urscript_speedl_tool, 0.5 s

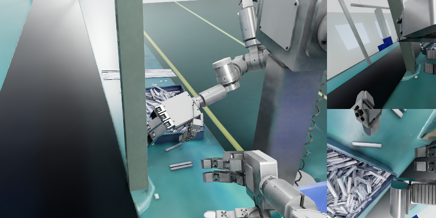R 13 628 917, -20 94 26, 98 18 10, 92, tips -59 -43 149, -88 -147 147, -63 -166 144, -5 -90 64. L 100 502 524, -94 33 -8, -9 -1 100, 128, tips -61 47 147, -94 190 126, -73 218 119, -11 105 32. Camera 710, 0 49 87, 100 0 0

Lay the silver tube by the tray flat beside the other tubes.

speedl(in_tool([0.047, -0.043, 0.073, 0.23, 0.21, -0.03]), a=5) # right
rq_move(53) # right
set_thumb([0.000, 0.002, 0.001]) # right
set_index([-0.003, -0.005, 0.000]) # right
set_middle([-0.003, -0.005, 0.000]) # right
set_ring([0.000, 0.000, 0.000]) # right
speedl(in_tool([0.000, 0.000, 0.000, 0.00, 0.00, 0.00]), a=5) # left
rq_move(2) # left
set_thumb([0.000, 0.000, 0.000]) # left
set_index([0.000, 0.000, 0.000]) # left
set_middle([0.000, 0.000, 0.000]) # left
set_ring([0.000, 0.000, 0.000]) # left
